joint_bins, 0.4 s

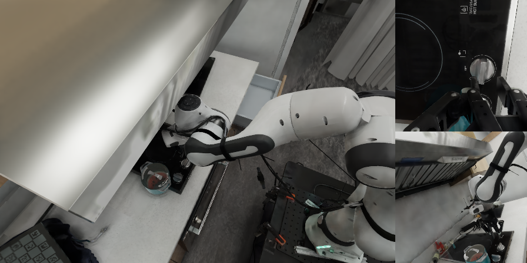R joints -5 19 5 -111 -1 133 -92, 635 0 270, 7 2 -100, -100 -5 -7, 29. Camera 410 357 1065, 24 -51 -83, -90 -43 0

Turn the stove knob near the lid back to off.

128 133 128 127 128 134 128 84
